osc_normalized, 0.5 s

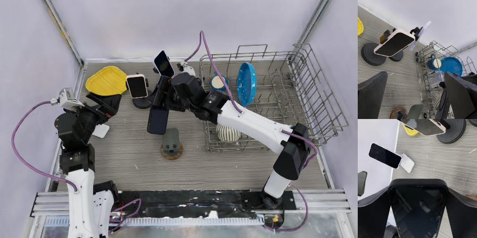R 308 104 271, 65 58 -50, 19 -75 -63, 76. L 281 276 306, 98 -20 -8, -9 -70 71, 87. Camera -173 32 968, 50 1 -87, -1 -100 -1

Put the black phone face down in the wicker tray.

[0.177, 0.011, 0.189, 0.540, 0.085, 0.242, 0.19, 0.128, -0.024, 0.007, -0.363, 0.233, -0.460, -1.00]
